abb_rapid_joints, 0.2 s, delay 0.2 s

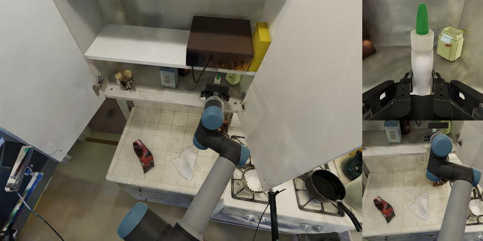R joints -205 -77 70 -146 -71 -11, 762 -124 540, 90 -7 -44, -7 -100 2, 26. Camera 155 -43 1186, 53 8 -84, 15 -99 0
MoveAbsJ [-205.3,-76.7,70.0,-146.0,-71.2,-10.5], vmax, fine, tool0;
g_MoveTo 26.0;

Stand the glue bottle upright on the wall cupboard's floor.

MoveAbsJ [-205.4,-72.8,65.4,-143.5,-70.5,-10.3], vmax, fine, tool0;
g_MoveTo 0.0;
